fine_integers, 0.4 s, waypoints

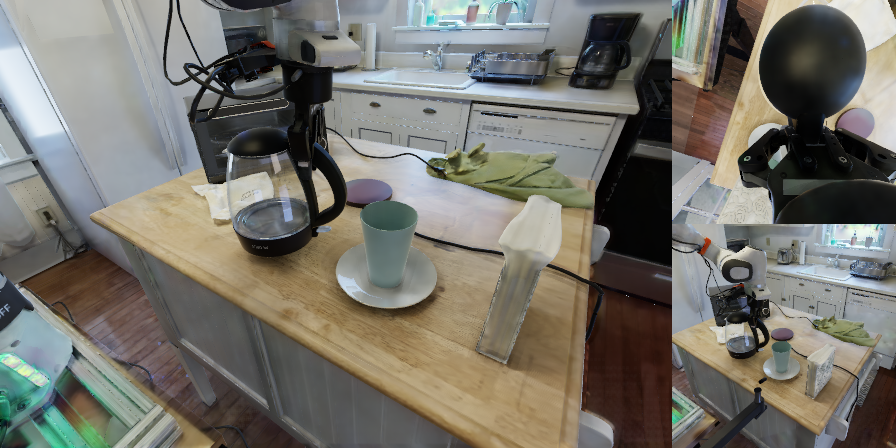R 432 -237 174, -2 8 -100, 93 36 1, 33. Camera 17 -559 398, 70 46 -55, 52 -85 -4
43237,-23701,17379,-17414,-25317,-844,3307

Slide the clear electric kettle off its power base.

43474,-23921,17138,-17404,-25274,-736,5
